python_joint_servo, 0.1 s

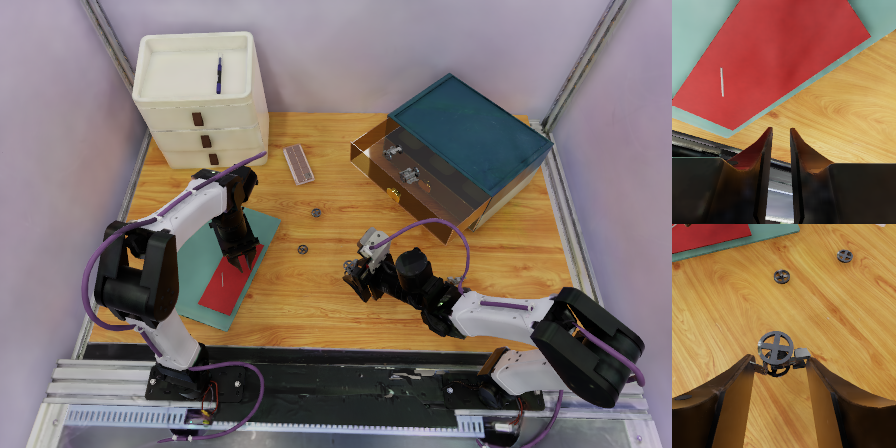R joints 50 77 22 34 -5 -1, 228 -18 91, 54 77 -35, 82 -58 0, 45. L joints -14 98 68 -62 -3 -40, 251 231 62, -3 6 -100, 44 -90 -7, 12. Camera -164 1 957, 51 2 -86, 3 -100 -1
right.servo_j([0.867, 1.344, 0.388, 0.596, -0.086, -0.026])
right.gripper.move(0.045)
left.servo_j([-0.238, 1.712, 1.182, -1.079, -0.053, -0.698])
left.gripper.move(0.012)

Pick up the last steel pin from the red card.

right.servo_j([0.918, 1.219, 0.540, 0.296, 0.104, 0.129])
right.gripper.move(0.039)
left.servo_j([-0.180, 1.650, 1.158, -1.071, -0.064, -0.526])
left.gripper.move(0.011)
